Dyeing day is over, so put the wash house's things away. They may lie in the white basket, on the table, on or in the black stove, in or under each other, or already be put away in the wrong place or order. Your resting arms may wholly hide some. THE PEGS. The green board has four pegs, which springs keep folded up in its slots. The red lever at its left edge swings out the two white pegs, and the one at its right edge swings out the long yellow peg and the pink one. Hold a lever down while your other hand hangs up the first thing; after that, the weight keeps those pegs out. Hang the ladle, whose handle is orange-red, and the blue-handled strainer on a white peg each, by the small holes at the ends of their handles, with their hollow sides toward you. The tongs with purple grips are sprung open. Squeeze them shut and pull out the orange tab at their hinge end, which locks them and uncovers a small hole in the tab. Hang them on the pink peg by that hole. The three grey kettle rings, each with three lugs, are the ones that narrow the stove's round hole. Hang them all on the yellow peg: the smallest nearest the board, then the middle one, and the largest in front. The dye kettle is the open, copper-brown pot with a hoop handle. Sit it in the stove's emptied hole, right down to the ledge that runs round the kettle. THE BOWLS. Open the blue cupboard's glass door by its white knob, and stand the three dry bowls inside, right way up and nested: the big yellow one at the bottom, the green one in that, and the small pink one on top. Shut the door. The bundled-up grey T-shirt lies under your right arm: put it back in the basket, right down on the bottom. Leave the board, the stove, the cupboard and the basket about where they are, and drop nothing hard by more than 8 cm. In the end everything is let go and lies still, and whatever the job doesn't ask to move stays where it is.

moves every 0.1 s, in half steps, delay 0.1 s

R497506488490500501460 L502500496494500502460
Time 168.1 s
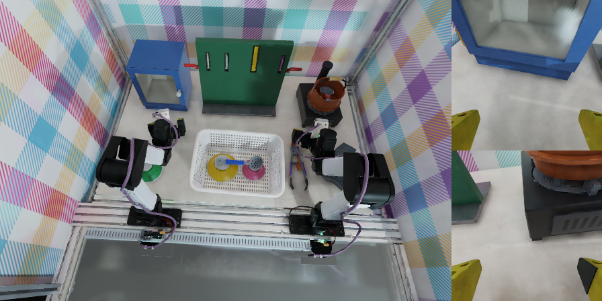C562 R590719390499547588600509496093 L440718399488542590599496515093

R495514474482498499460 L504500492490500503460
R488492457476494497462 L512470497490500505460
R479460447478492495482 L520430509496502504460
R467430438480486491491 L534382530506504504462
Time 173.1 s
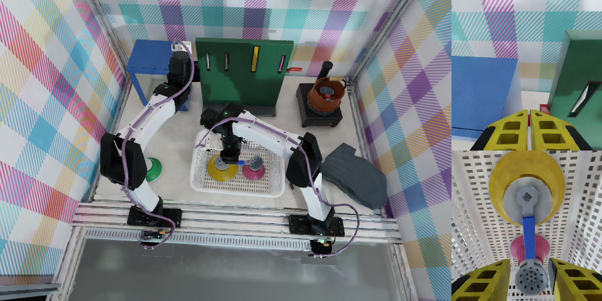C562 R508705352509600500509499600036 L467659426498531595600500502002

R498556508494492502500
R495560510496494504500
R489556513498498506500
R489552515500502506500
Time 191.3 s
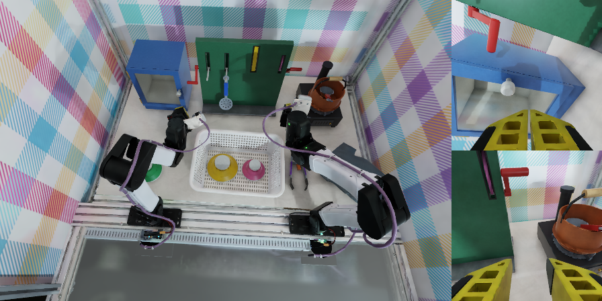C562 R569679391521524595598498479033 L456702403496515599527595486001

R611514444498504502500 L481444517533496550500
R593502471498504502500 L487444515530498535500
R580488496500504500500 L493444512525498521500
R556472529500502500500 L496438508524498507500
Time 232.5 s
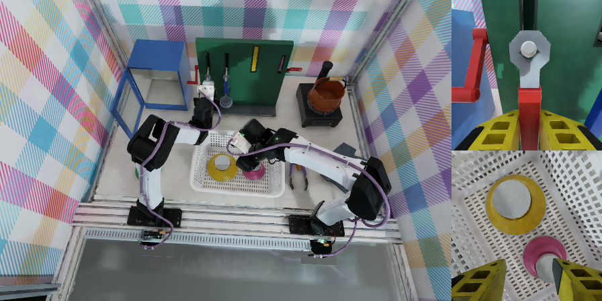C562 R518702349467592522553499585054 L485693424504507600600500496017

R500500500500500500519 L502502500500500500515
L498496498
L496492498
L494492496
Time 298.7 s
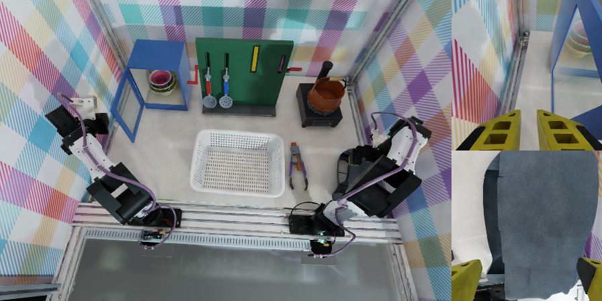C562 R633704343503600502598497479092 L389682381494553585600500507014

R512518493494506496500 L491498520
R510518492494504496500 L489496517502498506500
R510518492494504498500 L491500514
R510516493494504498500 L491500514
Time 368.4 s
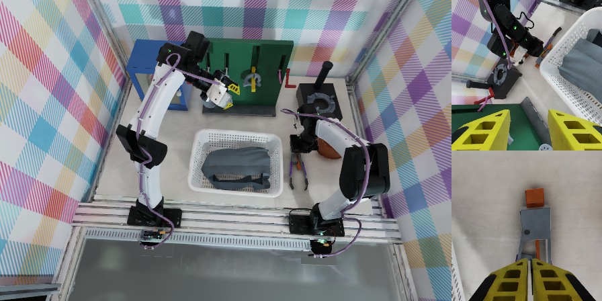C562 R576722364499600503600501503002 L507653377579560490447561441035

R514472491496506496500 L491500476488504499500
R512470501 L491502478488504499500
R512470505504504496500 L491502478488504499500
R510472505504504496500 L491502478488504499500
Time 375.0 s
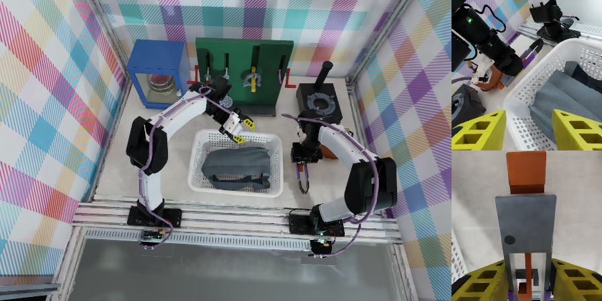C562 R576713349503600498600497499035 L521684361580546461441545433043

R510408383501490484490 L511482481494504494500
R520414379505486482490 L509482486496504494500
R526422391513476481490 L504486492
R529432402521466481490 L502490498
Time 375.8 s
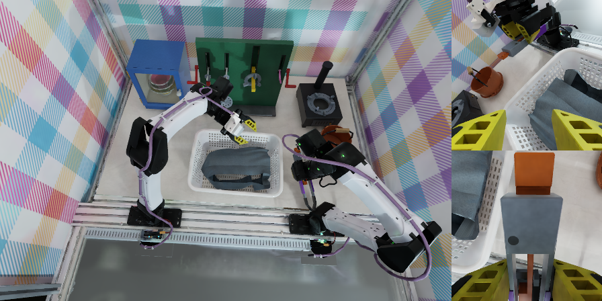C562 R567691332495594533595494529034 L522682359580542458441545433043

R556486453534430454467
R554490463540428454467
R537494484540434454490
R520498503540442454490
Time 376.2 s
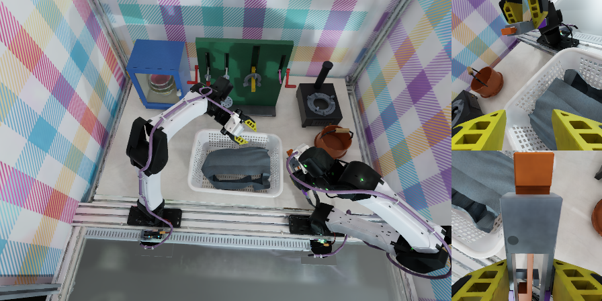C562 R563685328482585550583486554034 L522682359580542458441545433043

R496508532534456454490
R471508554530468462490
R448508575525478473490
R421496594526486491490
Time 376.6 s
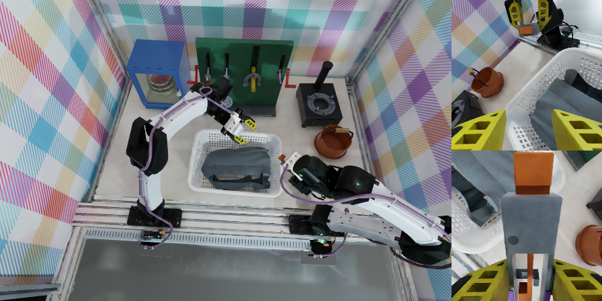C562 R561687330486583554563465569034 L522681359580542458441545433043

R417492598526492499490
R419492594524494503490
R442488573520498503490
R461482558518500505490
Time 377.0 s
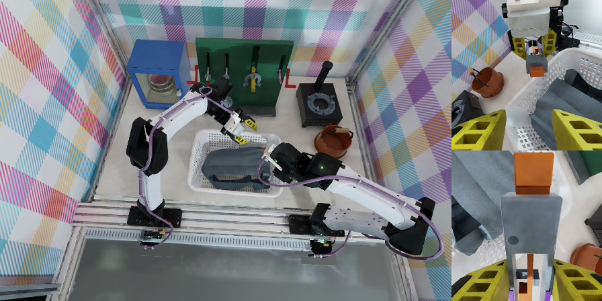C562 R550694341492584554556458572034 L522681359580542458441545433043

R476468539518502509490
R482462531519502511490
R485462525519502511490
R485460523519502511490
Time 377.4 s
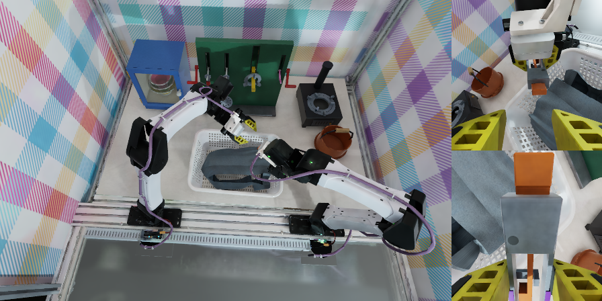C562 R548696345493584554555458572034 L522681359580542458441545433043

R487460523518502509490
R489462523518502509490
R489464519516500509490
R489468515512500509490
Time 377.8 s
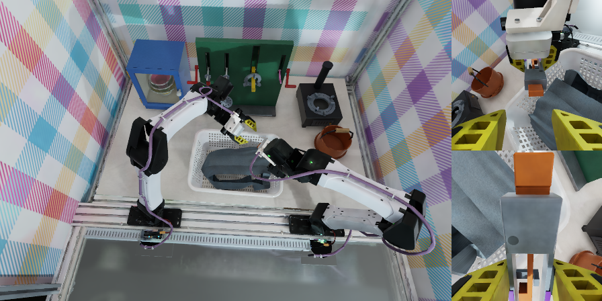C562 R547694346493582557556456570034 L522681359580542458441545433043

R492476508508500508490
R496484502504500506490
R500494498
hold
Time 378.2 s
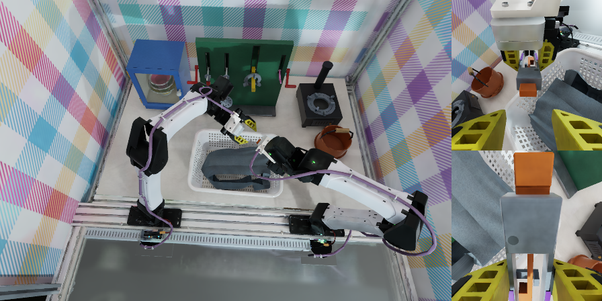C562 R546691348491578561558454568034 L522681359580542458441545433043

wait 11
L508502498
L514504497498502500500
L528508493498506498500
L542514490498508498500
L545522488496506500500
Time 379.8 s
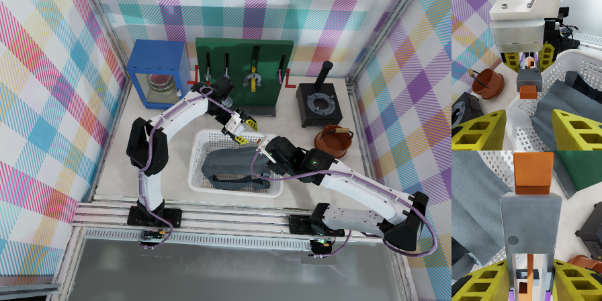C562 R546690348490578561558454567034 L523680358580542457440546434043

L546534490494502502500
L536540496492500502500
L526544497492500504500
L516548499490500507500
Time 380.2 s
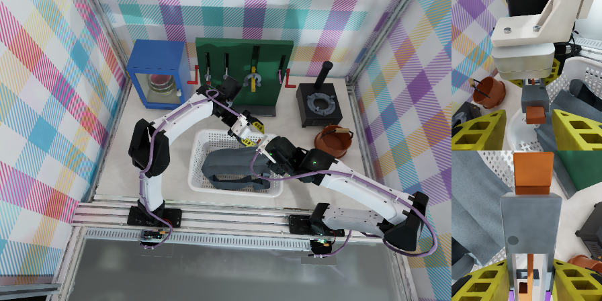C562 R546690348490578561558454567034 L528679355580541455440548436043

L512546499490500507500
L510546501490500507500
L510546501490500507500
L510546501490500508500
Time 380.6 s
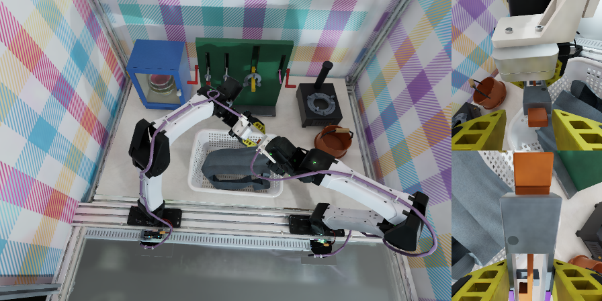C562 R546690348490578561558455568034 L529679355580541455440548436043

L508546502490500508500
L508542500490500507500
L504530500494500504500
L502510502
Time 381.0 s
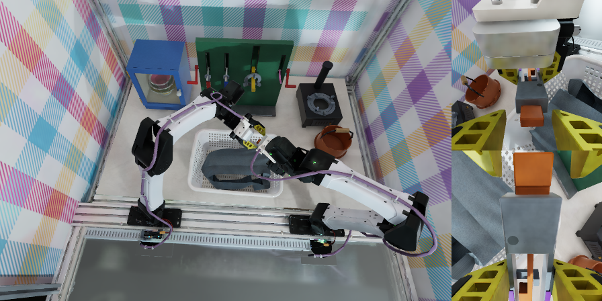C562 R546690348490578561558455568034 L530684355578541453438544435043

hold
hold
hold
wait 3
L502498502500500500460
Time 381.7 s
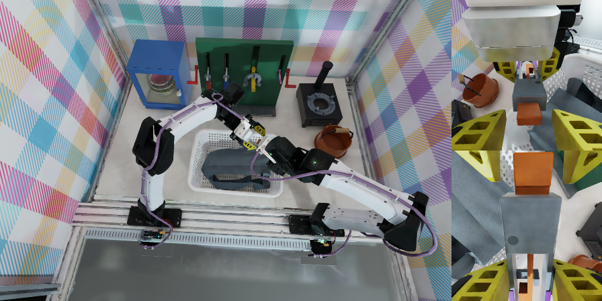C562 R546691348490579561558455568034 L530685355578541453438543434043

L502496502502500500460
L502496502502500500480
L502496502502500500480
L502496502502500500480
L502496502
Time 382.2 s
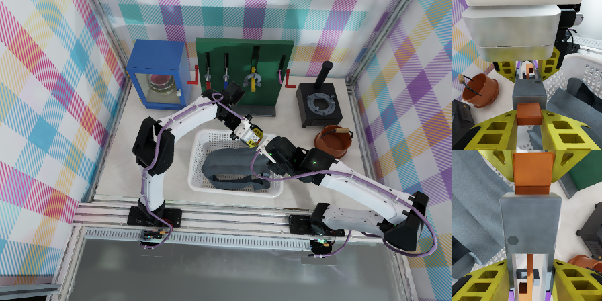C562 R546691348490579561558455568034 L530685355578541453438543434020

L500496500
L498498500
L492496500
L484494503
L478490505500502500490
L472486507
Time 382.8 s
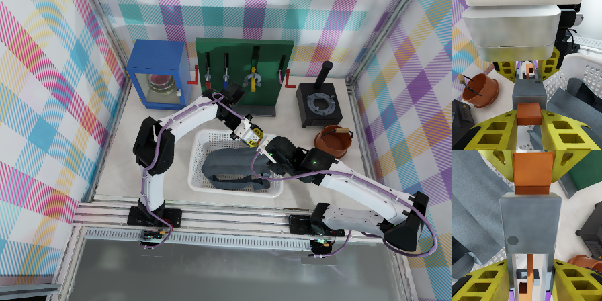C562 R546690348490578561558455568034 L530685355578542453438543435020

L474488503
L472488505
R502504498 L472490505
R504504498 L472490507
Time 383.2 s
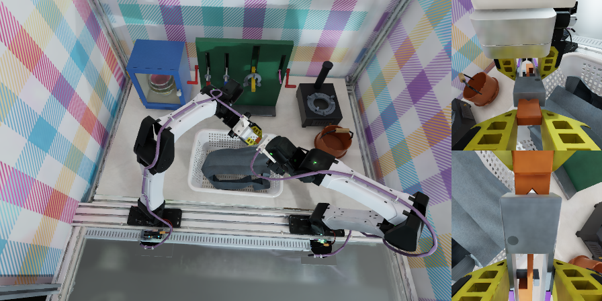C562 R546690348489578562559455567034 L528683356577543453437543435020

R504504498 L474490509500500496490
R504504498 L477490511
R504504498 L480492509
R504504498 L482492509
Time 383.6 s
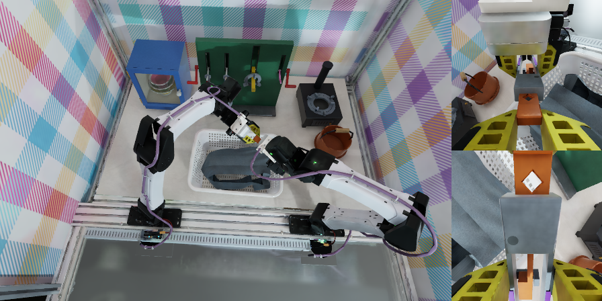C562 R546690348489578562559455567034 L526682357577543453437543435020

R504504498 L484494507
R502504498 L486496507
R502504498 L488496505
L488496505
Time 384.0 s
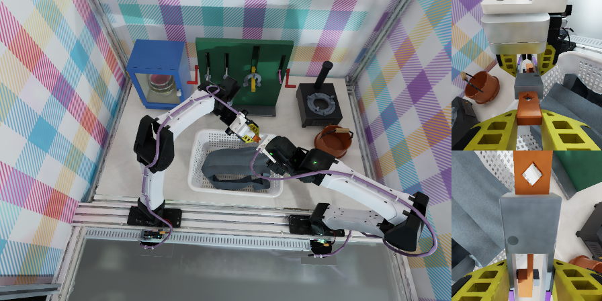C562 R546690348489578562559455567034 L526682357577543453437543435020

L490496505
L492498502
L494498502
L494498502
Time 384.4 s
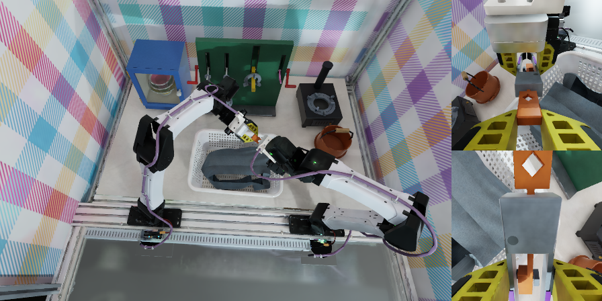C562 R546690348490578562559455567034 L525682358577542453437543435020

L496498500
hold
R502502498
R502502498
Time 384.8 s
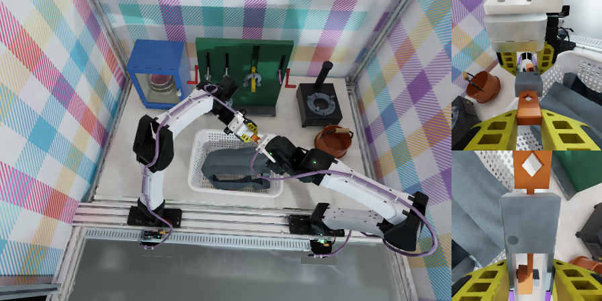C562 R546690348489578562559455567034 L525682358578542453437543435020

R504502496 L500498500500500498525
R504504496 L502498502500500498525
R504502498 L502500500498498498520
R492490506504504508490 L506502492
R485484513507506512490 L503502486494502504500
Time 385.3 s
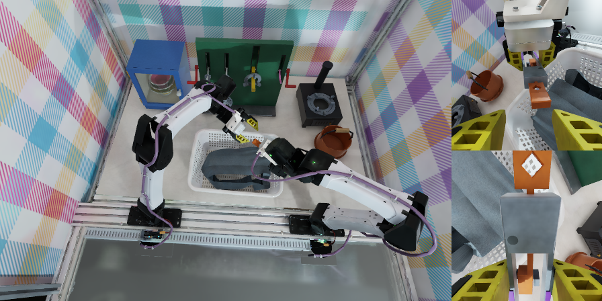C562 R548693346493581559553453571034 L524681360579541454439546436043

R485484513507506512490 L499502482492502506500
R487484513507506512490 L483496487490502508500
R487484513507506512490 L472490493489502511500
R487484513507506512490 L457482512489496515500
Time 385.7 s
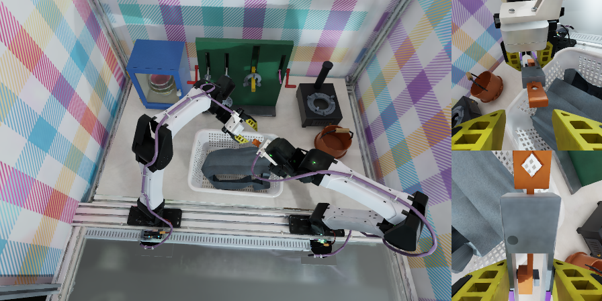C562 R548693346493581559554454571034 L521681360578542454438547437043

R487484513507506512490 L449484527489490517500
R489486511507504510490 L438494537485472525500
R492488506504502506490 L428504546484458533500
R504484504502502508490 L414510548482442539500
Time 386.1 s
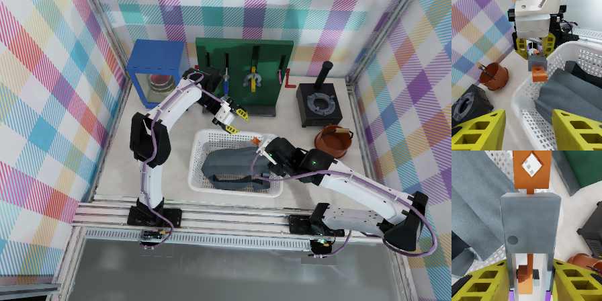C562 R547692347491580560556454569034 L513677368581543460443545431043

R518478501501502510490 L402502549484430541500
R537454514507508524490 L394494547488420539500
R555428527514514537490 L390492552488414535500
R555410561531524549490 L388498550485408529500
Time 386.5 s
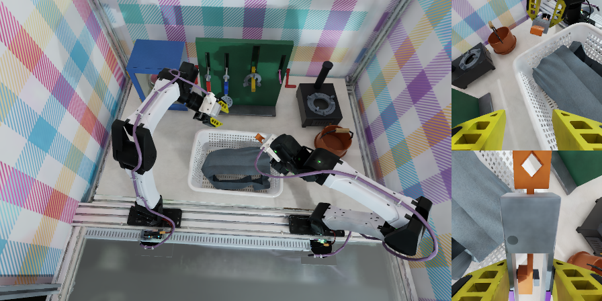C562 R551689349489578561564458565034 L496677375583553484463532413043

R541404590545528554490 L388502552483406525500
R518416619553530549490 L388504548485404519500
R505428638556530547490 L386498548489402513500
R503442644556530543490 L384496542490400507500
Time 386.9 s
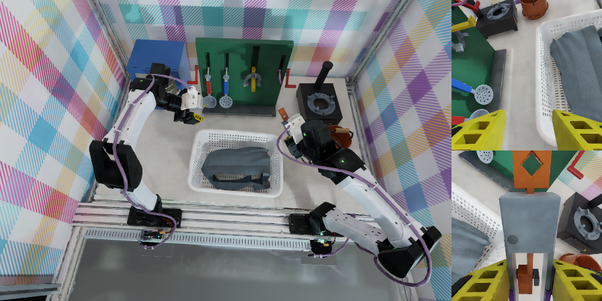C562 R561676362488561578585465540034 L478677380578561515501523403043

R507444646558532545490 L384490540494398502500
R509456640558532545490 L384488534498398496500
R511460630560532545490 L381486530500398492500
R498472616560530545490 L379482526503396486500
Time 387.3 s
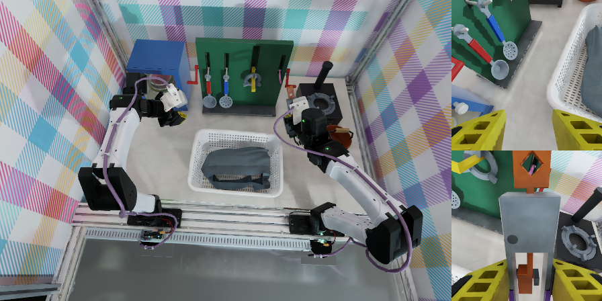C562 R563676384494543590595475518034 L460677381563563545544518412043

R487490605556530545490 L377478522507396482500
R472520580544524540490 L379474514513398479500
R459540556536518536490 L376470510519398477500
R456540536525510527490 L378468502523400473500
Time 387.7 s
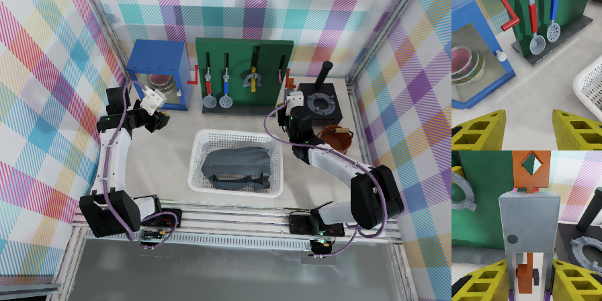C562 R560685399501528596599490501034 L444677380541560568580513441043

R461540528519506519490 L380466496529402471500
R483518527515504511490 L387466492531410472500
R495506526510504505490 L399464489533418476500
R501490522508504504490 L424466494527438483500
